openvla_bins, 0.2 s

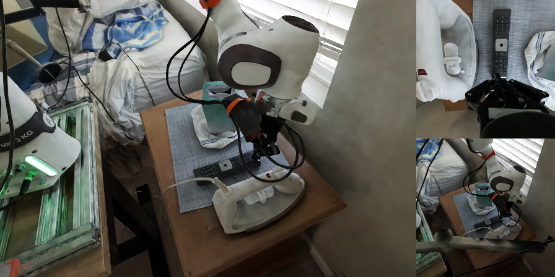R 136 48 603, -7 71 70, -30 -68 67, 0. Camera 542, -14 -66 -74

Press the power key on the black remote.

128 128 128 128 128 128 0
